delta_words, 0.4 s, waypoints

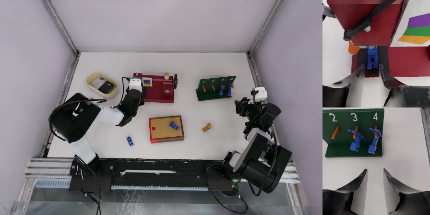R 378 759 444, -11 25 96, 99 0 12, 24. L -133 807 527, 8 36 93, 100 1 -9, 22. Camera 874, -1 88 48, 100 1 0

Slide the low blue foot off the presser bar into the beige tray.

R right 0 tipaway 0 close 1 L right 1 up 3 away 8 tipaway 1 open 1
